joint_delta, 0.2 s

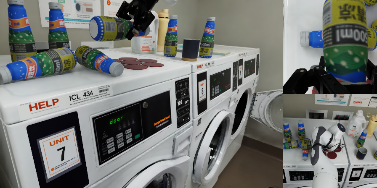R joints -12 11 -1 -85 33 105 72, 679 -21 122, 29 48 -83, 96 -11 28, 62. Camera 202 432 145, 61 -72 -33, -75 -66 5

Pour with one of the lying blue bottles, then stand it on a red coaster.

R475518488528514485454460
